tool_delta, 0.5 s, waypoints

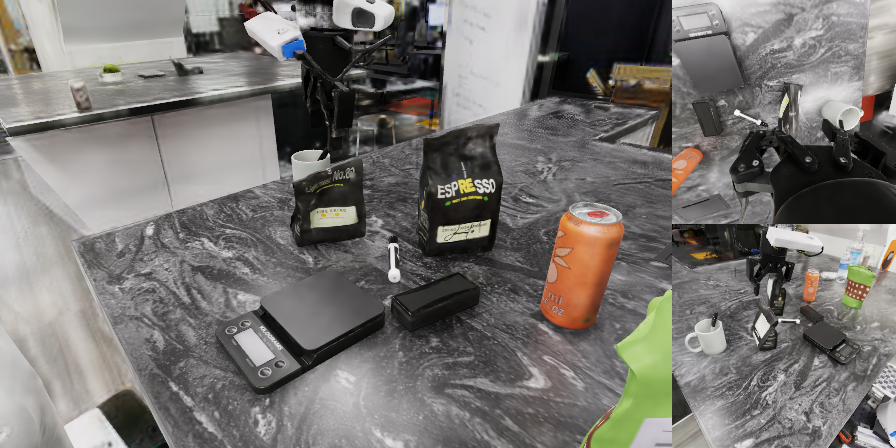R -25 196 674, -7 98 16, -41 -18 90, 71. Camera 388, -2 47 88, 100 3 0

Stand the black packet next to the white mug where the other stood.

R498489564500500500499
